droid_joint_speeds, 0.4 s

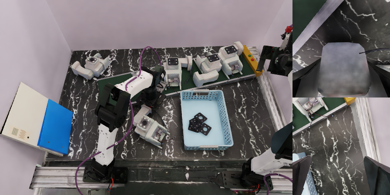R joints -13 91 96 -51 -1 1, 399 -395 262, 68 -16 -72, -23 -97 0, 89. L joints -29 120 92 -63 0 2, 317 130 35, 0 0 -100, -50 -87 0, 64. Camera -182 65 968, 52 7 -85, 5 -100 -5

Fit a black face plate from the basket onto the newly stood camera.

[0.00, 0.00, 0.00, 0.00, 0.00, 0.00, 0.03, 0.00, -0.02, 0.00, 0.01, -0.01, 0.00, 0.08]
